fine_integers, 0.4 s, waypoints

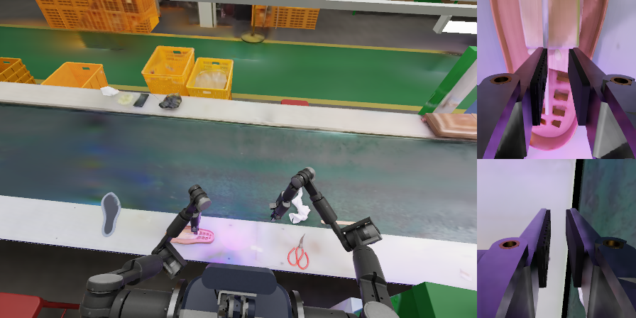R 503 -157 150, -2 17 -98, 100 6 -1, 12. L 413 242 100, -11 8 -99, 99 -2 -12, 16. Camera -84 0 1301, 64 4 -77, 9 -100 2
50257,-15662,14978,-20568,-21874,-1694,1190,41350,24161,9979,-21496,-21035,436,1627

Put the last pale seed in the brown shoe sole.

50275,-15662,15003,-20563,-21876,-1701,1414,41395,24061,11311,-21487,-21041,478,1803
